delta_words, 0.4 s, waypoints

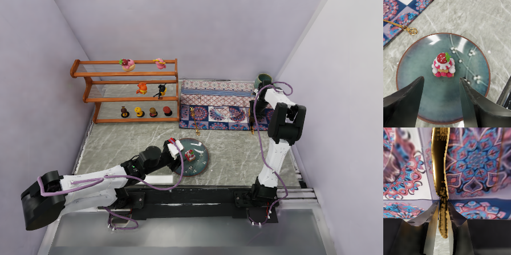R 369 829 557, -3 98 18, 99 5 -11, 15. L -32 736 301, 77 34 54, 56 4 -83, 54. Camera 859, 2 86 52, 100 -2 0

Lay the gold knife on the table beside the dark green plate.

R left 116 up 22 near 118 tipaway 3 ccw 2 tipright 2 close 15 L right 0 tipaway 0 open 1
